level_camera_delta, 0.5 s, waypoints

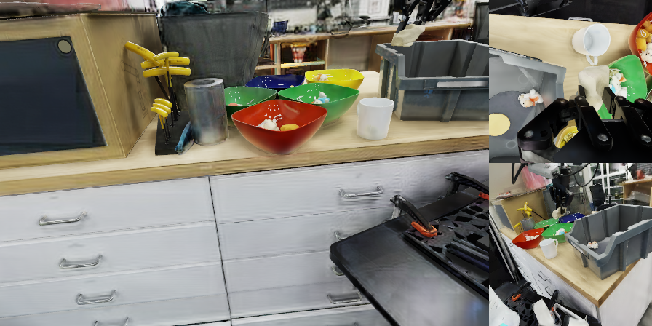R 396 68 748, -32 94 -10, -94 -32 -6, 30. Camera 305, -4 48 88, 100 7 0

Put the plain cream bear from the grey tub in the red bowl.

R293529448506479496471
